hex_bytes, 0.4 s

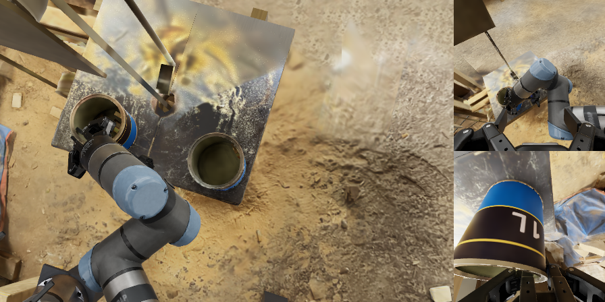R -384 858 27, -64 70 32, -53 -11 -84, 17. L -313 539 -145, 35 82 46, 67 12 -74, 87. Camera 1620, -9 100 0, 100 9 0

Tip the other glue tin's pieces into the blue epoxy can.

7FF81B783800800800FFF800800800800800800003
